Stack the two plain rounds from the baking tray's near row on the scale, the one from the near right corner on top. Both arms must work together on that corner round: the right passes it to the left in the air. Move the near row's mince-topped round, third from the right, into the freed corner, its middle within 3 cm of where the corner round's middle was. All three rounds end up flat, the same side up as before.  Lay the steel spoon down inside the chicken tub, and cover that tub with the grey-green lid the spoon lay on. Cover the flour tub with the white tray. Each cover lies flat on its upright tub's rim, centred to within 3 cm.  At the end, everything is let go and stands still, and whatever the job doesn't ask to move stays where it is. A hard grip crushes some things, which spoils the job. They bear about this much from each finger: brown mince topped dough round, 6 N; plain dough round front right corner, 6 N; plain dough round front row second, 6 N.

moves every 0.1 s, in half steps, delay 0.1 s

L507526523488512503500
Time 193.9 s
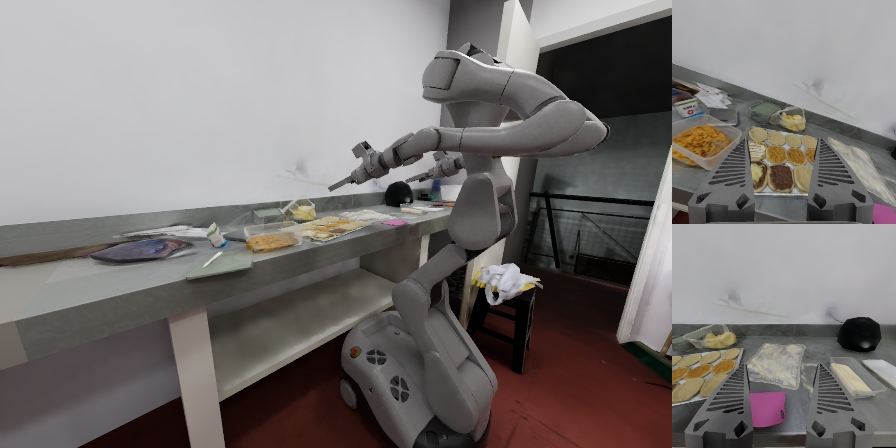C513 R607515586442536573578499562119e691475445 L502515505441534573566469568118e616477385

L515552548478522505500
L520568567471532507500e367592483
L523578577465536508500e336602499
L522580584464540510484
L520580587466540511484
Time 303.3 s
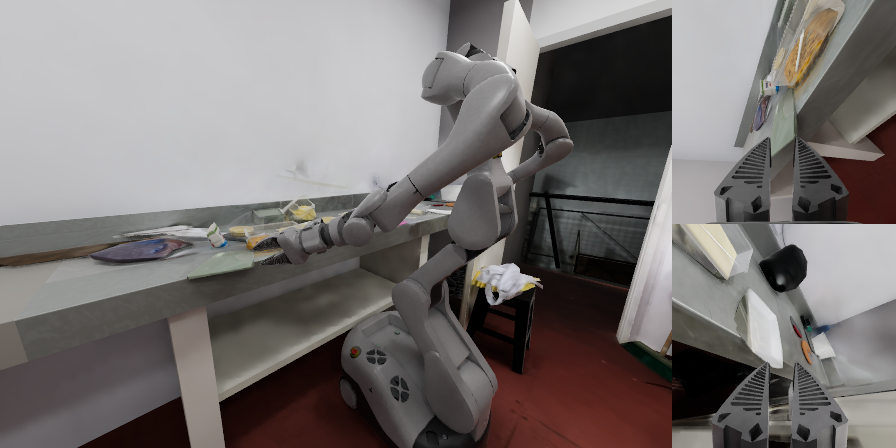C513 R710559642506534594536412530043e722480497 L439563422415535538543589515042e565469364

R511510486498494490500
R503502497
R503502497
R503502497
R504502495
R503502497
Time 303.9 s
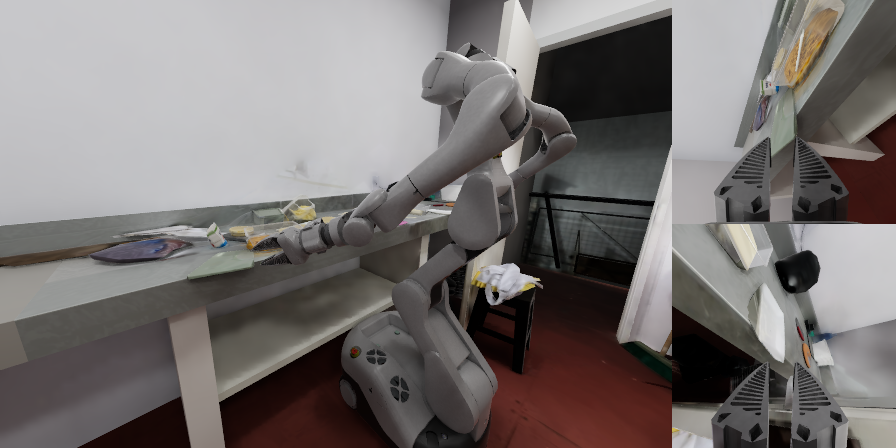C513 R711560641505535594532411532043e723478497 L439563422415535538543589515042e564470364

hold
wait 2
R491518505513504484500 L495516503492504519500
R484534513524506470500 L491534505486506540500
R477530532530508465500 L484540507484508549500
R477526541534510464500 L478538508484508549500
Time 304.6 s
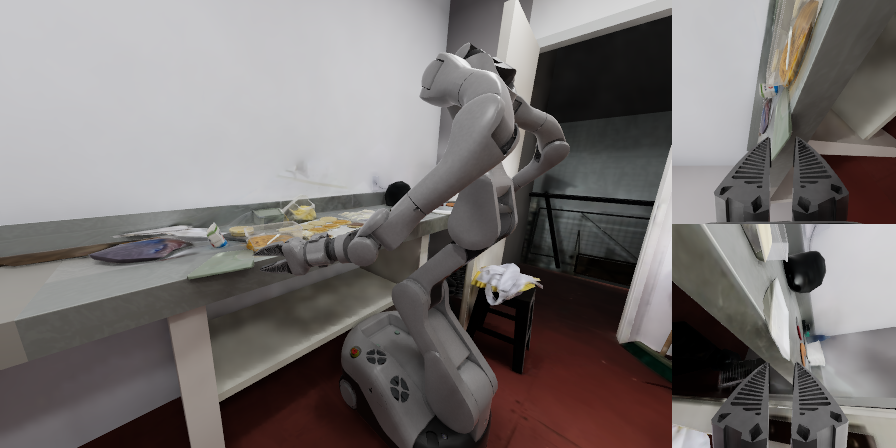C513 R709566639511525596518404523043e718486499 L439569422411523539527596506042e561477369

R483518550530510473500e386610534 L462526513490504535500
R488510562522508482500e391588540 L445514520494502523500
R496508559511506493500 L440500526500500513500
R501502557 L440494526
R504496559 L465494518502500501460
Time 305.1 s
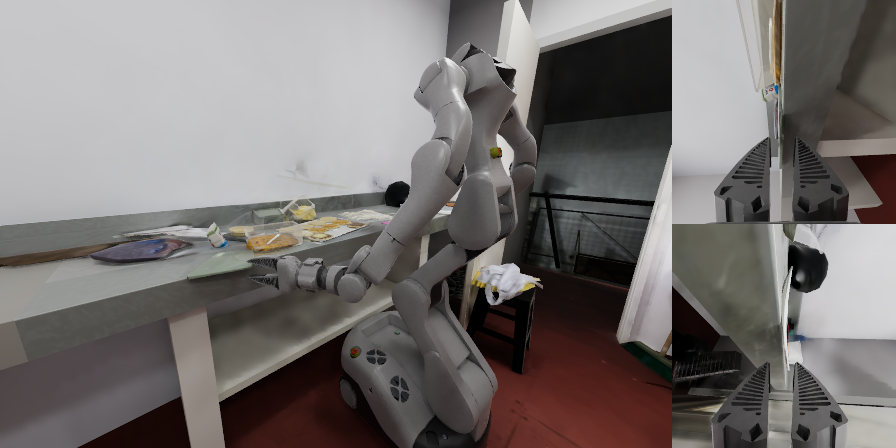C513 R707571650519505598499400505043e696506508 L429574426409505541504600498042e549494385

R505496558 L488496506500500500460e503508505
R502494540502500501460 L498500499500500500478e512506502
R498494519502500501460e485508506 L502502501503500500493
R495498506500500503476e490506497 L502502501501500498494
R499504502499502504490 L500500500501500498494
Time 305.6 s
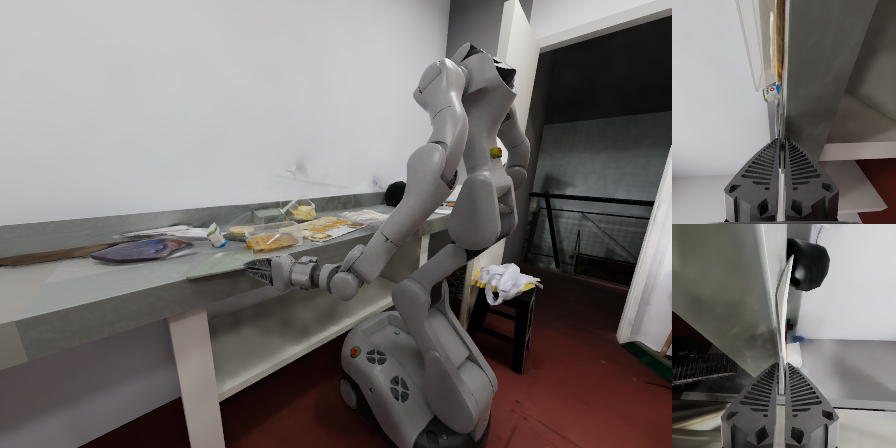C513 R708570657519504598499400504011e693508513 L427574427409504541504600498007e547495386

R500502503499502502490
R500502503499500502490 L498502496
hold
hold
hold
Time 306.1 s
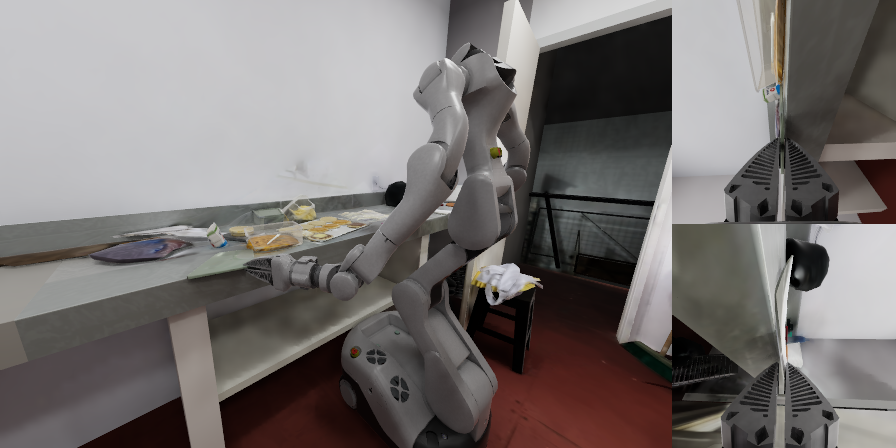C513 R707571657519504598500400504011e693508513 L427573427409504541504600499007e548494386

hold
L494490485
L490478471
R500476500 L488464464
R500452500 L486454466
R504432498e543476465 L490442471
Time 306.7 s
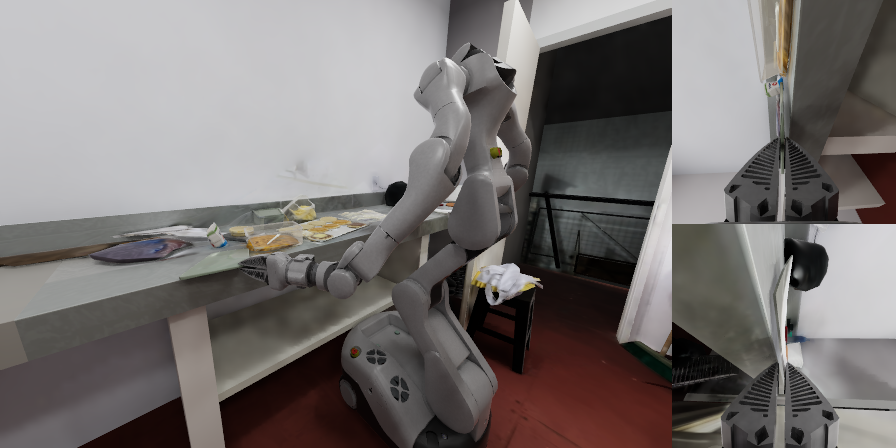C513 R707566658519505598501400504011e695507511 L425568420409505540505600499007e548491382

R505426494e543472465 L492434478
R502458491 L498458490
R501488493 L503484497
R501496498 L500494500
R500494500 L497492500
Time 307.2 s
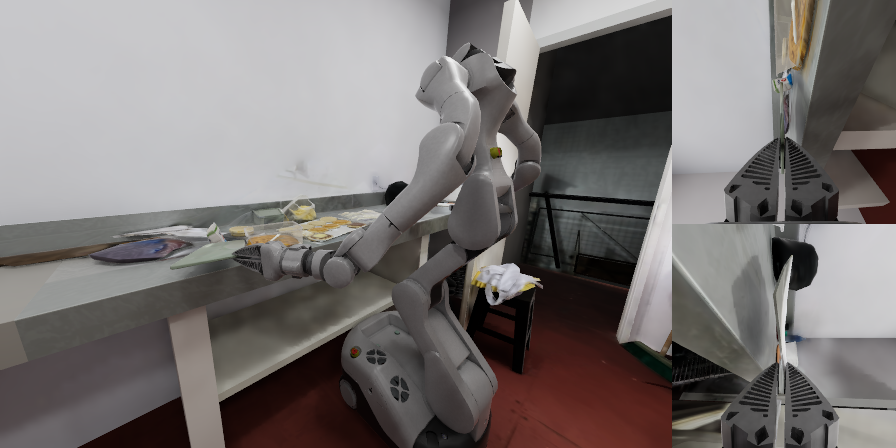C513 R708558658519505598501400505011e701503507 L424561417409505541505600499007e551485376

R500494500 L497492500
R500494500 L497492500
R500494500 L497494500
R500496500 L499494502
L500498500
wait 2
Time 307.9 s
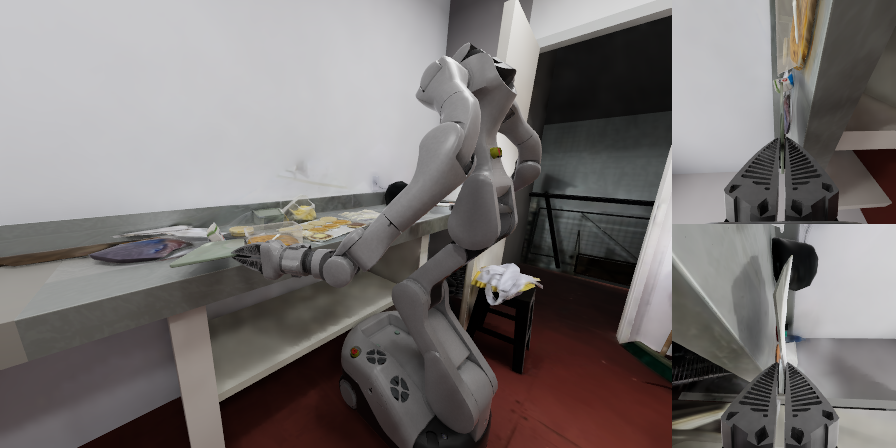C513 R708557657519505598501400505011e702503507 L424560418409505541505600499007e551485376

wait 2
R492466501 L502466501
R483432502500496500490 L502430504
R432454505500480500490 L528442545500512500494
R388492505498468499490 L551470587498522499494
R362506509497462500490 L559490612498526499494
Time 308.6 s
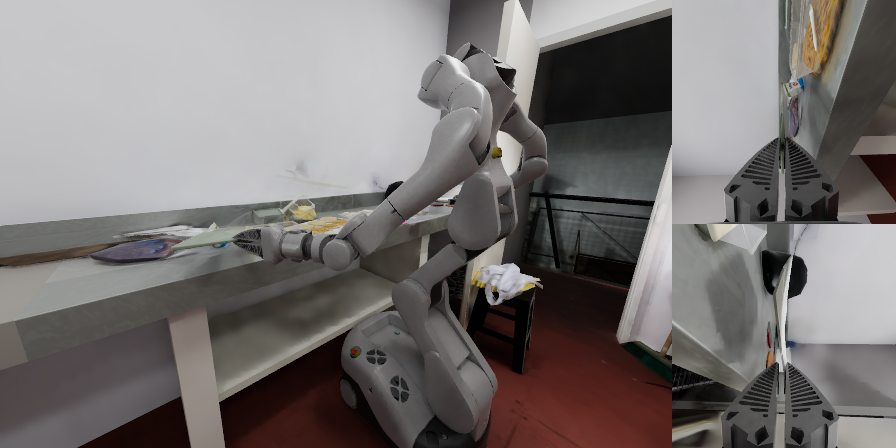C513 R696548659508503600499400503011e707498507 L427548426412504547504600499007e555479371

R362504512497462500490 L563498620498528499494
R362504512497462500490 L562502621497530500494
R362502515500464500490 L562502624499530502494
R398514513502474501490 L562498624500530500494
R436528510500484503490 L561494626500530500494
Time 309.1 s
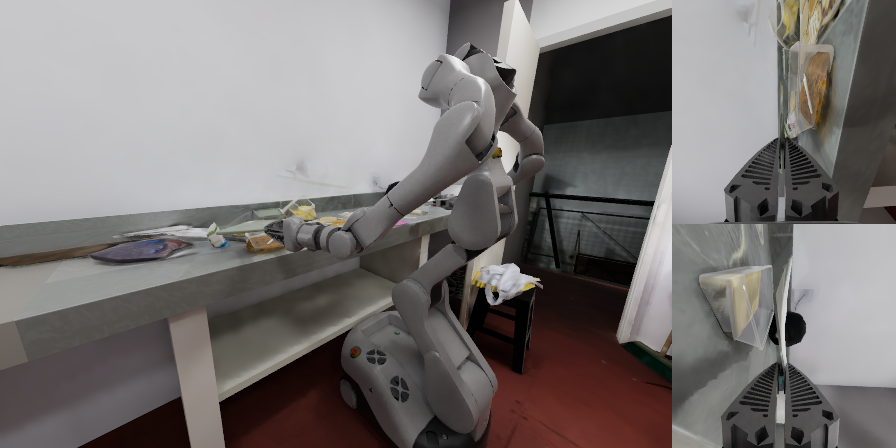C513 R667550660480505598498400504011e709496512 L441549452424505565504600497007e554478370

R470528509500492503490 L546514593500522500494
R487522507 L528530561500514500494
R492512504 L510530529500506500494
R492504501 L503524512
R493500499500500500528 L501514506
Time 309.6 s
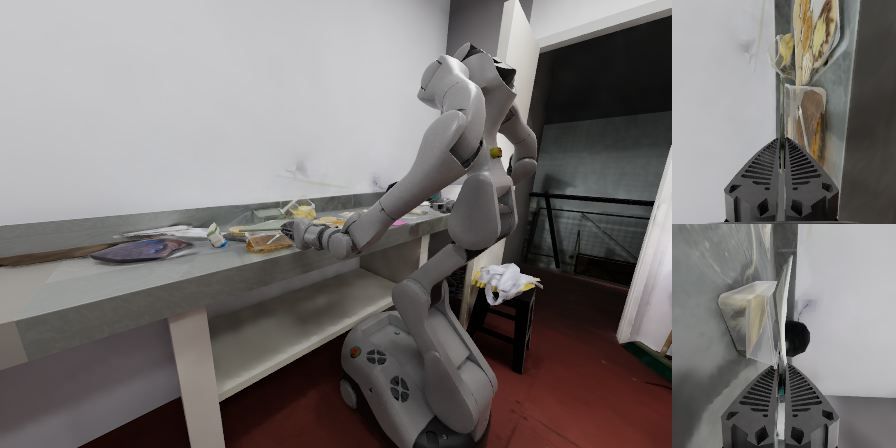C513 R662555662475504597498400504011e705499515 L449554468433505574504600497007e550481374

R493502499500500500528 L503504505
R493504499499500502522 L505502507
R496502499 L506502505
L506502505
L506502505
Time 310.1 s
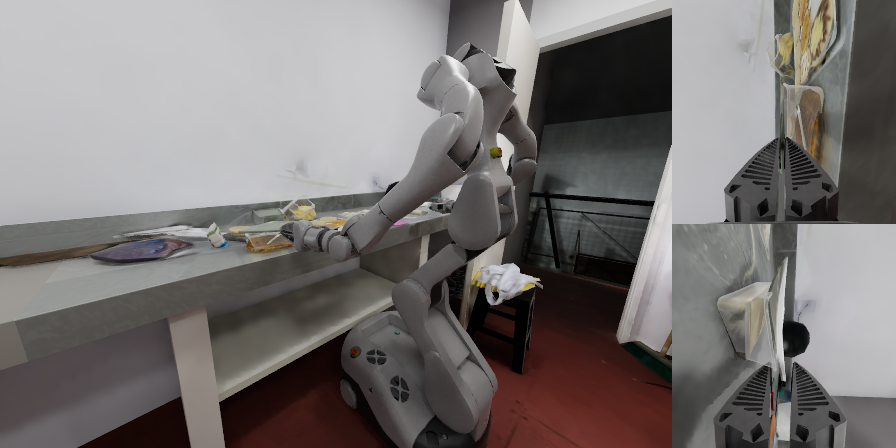C513 R661555662475504597498400504036e705500515 L449555468433505574503600497007e550482375

L503502505
L503502503500502500532
L503502503500500500532
L500500500500500500524
hold
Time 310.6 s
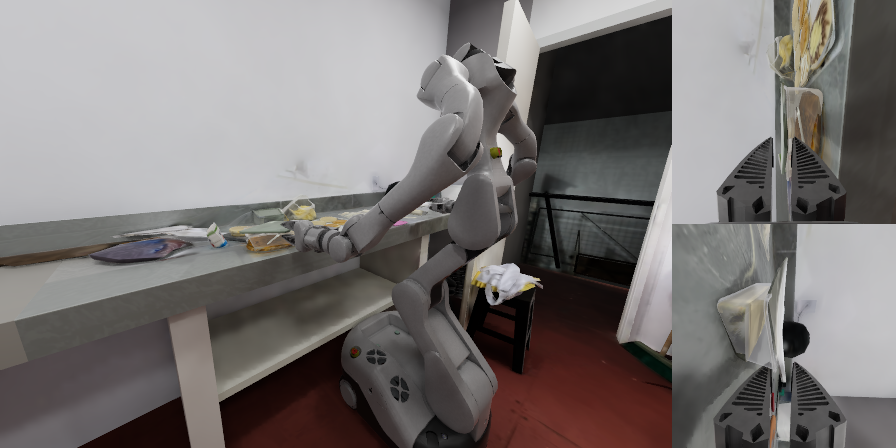C513 R660555661474504597498400504036e705499515 L450555469434505575503600497036e550482375

hold
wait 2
R508500478500500500507
R515500453500500500507
R523500434501500498505 L515500481500500500507
R525502428 L532500464500500500507
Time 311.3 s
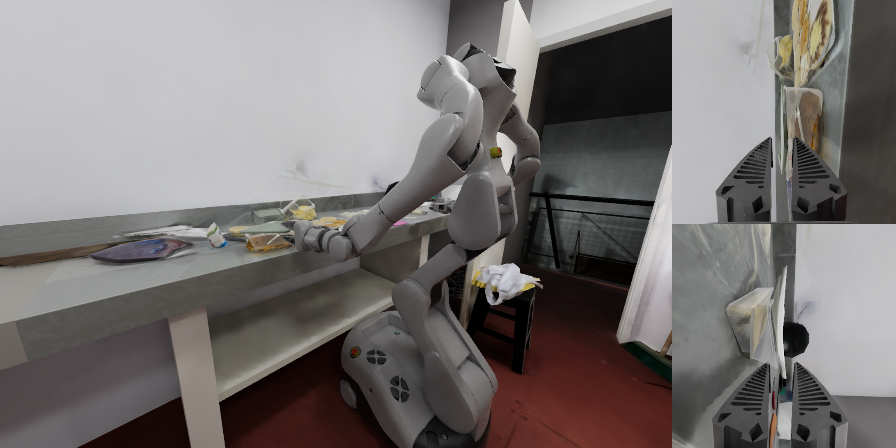C513 R661555656474504597499400504042e707498512 L450555468434505575503600497038e550482374

R524502429 L547502448500500500505
R520500434 L552502444
R513500462 L550502448
R506498487e498502478 L546500449
R500492500e493506487 L528500471
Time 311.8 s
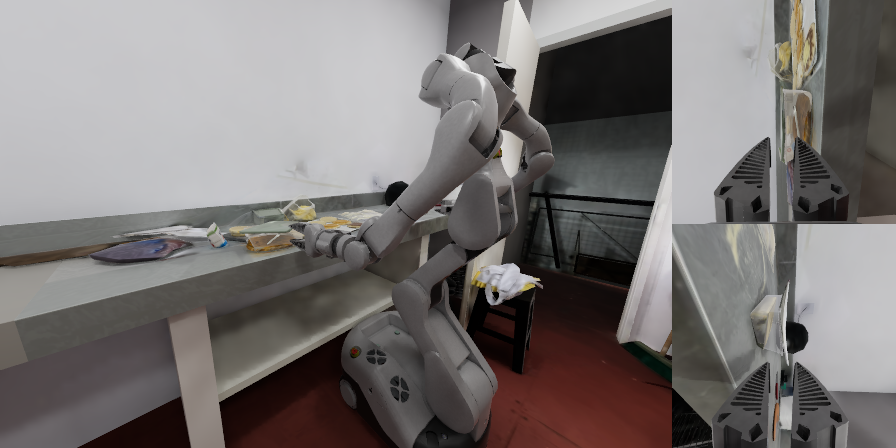C513 R666555642474505597498400504043e712494503 L460555456434504575503600497043e555478370

L510502490
hold
hold
hold
hold
hold
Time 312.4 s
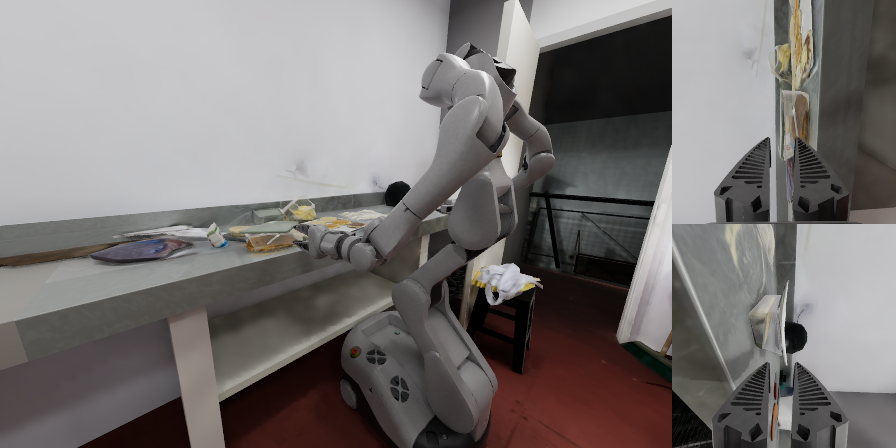C513 R666555642474504597498400504043e711495502 L462555454434505575503600497043e557476369

hold
hold
hold
hold
hold
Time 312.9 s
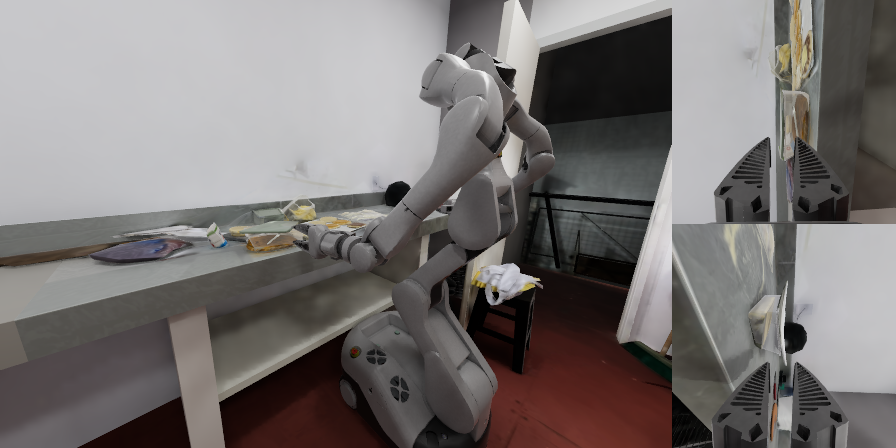C513 R666555642474504597498400504043e711495502 L462555454434504575503600497043e557476369

hold
hold
hold
hold
hold
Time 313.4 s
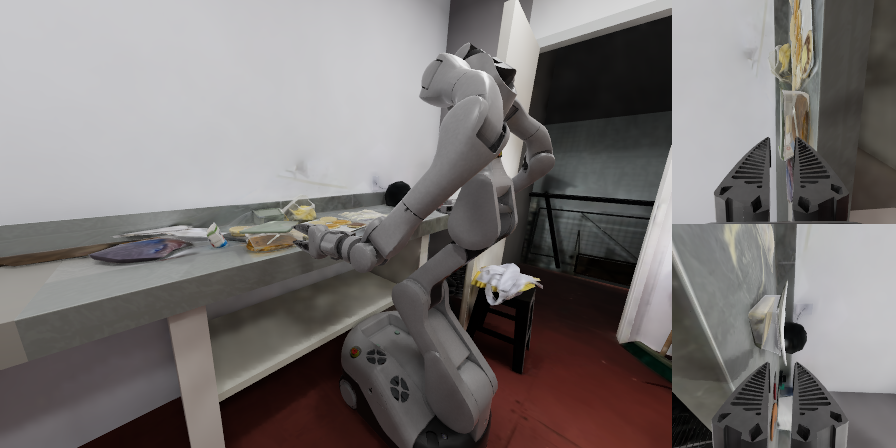C513 R666555642474504597498400504043e711495502 L463555454434505575503600497043e557476369

hold
hold
hold
hold
hold
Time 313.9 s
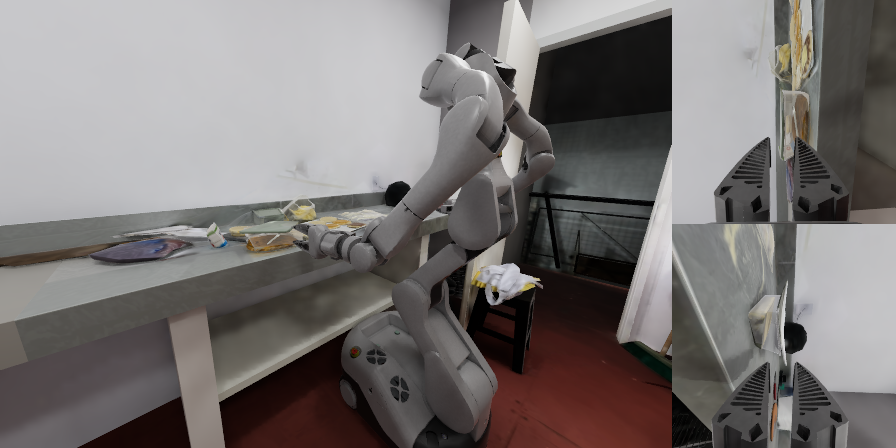C513 R666555642474504597498400504043e711495502 L463555454434505575503600497043e557476369

done
